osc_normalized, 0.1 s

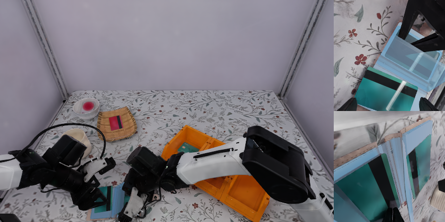R 184 151 21, 12 67 -73, 13 72 69, 0. L 164 226 51, 16 -47 -87, -81 -56 15, 73. Camera -165 -3 668, 76 3 -65, 3 -100 -2

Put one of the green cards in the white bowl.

[0.000, 0.000, 0.000, 0.000, 0.000, 0.000, 1.00, 0.001, 0.002, 0.001, 0.037, 0.039, 0.092, -0.55]
